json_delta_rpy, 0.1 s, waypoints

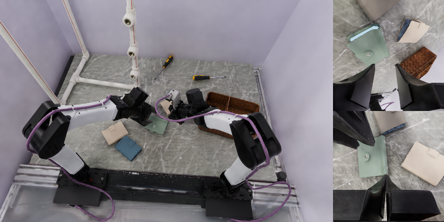R 299 -44 78, 31 76 -57, 92 -39 -3, 0. L 285 41 92, 47 -26 -84, 73 -42 54, 44. Camera -180 -46 910, 52 2 -85, 7 -100 2

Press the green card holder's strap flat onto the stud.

{"right": {"position": {"x": 27.0, "y": -8.1, "z": 3.1}, "rotation": {"roll": -2.0, "pitch": -0.3, "yaw": 5.1}}, "left": {"position": {"x": -7.9, "y": 22.1, "z": 21.7}, "rotation": {"roll": -0.1, "pitch": -0.3, "yaw": 0.3}, "grip": 0.50}}
